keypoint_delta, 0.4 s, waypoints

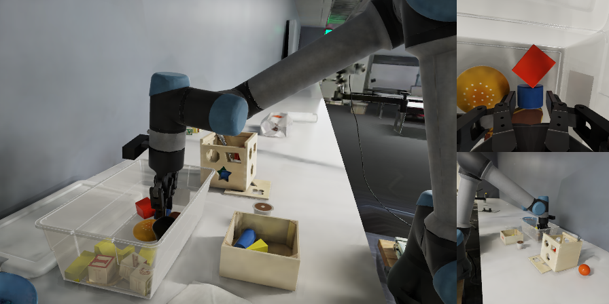R -123 333 619, -4 100 7, 11 -7 99, 41. Camera 361, 2 29 96, 100 -7 0

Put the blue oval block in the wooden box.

R500500500504497540495502460
